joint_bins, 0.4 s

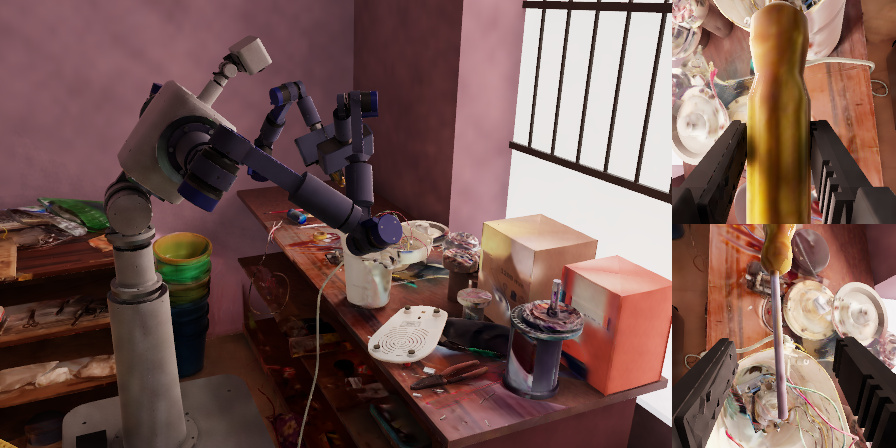R joints 4 78 60 -116 58 107 -27, 441 -71 374, 30 54 -78, 94 -4 33, 42. L joints -19 90 -38 -101 -57 103 21, 460 57 331, 27 -41 -87, -93 12 -34, 26. Camera -243 -1652 849, 36 87 -34, 93 -38 0

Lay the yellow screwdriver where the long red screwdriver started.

132 135 124 133 126 129 125 124 128 128 128 128 128 128 128 0
